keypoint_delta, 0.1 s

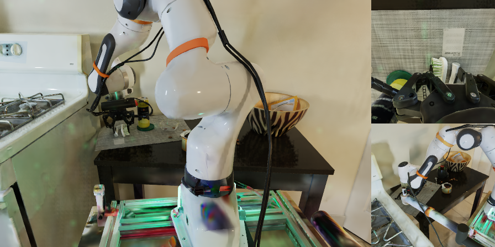R -292 484 1049, 7 100 1, -96 7 -25, 60. Camera 501, 0 38 92, 100 -1 0

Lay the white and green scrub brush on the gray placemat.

R502504501526497505484504496
